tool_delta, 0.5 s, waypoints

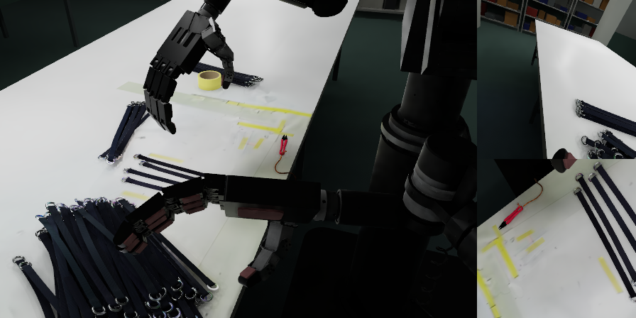R -67 448 954, 33 64 -70, -64 70 33, 117, tips -36 85 166, 67 208 225, 63 236 200, 62 255 168. L -20 495 410, -54 82 20, 75 35 57, 122, tips -35 -91 164, 69 -223 214, 66 -250 188, 62 -267 155. Camera 704, 0 57 82, 100 0 0

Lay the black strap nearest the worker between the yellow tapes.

done
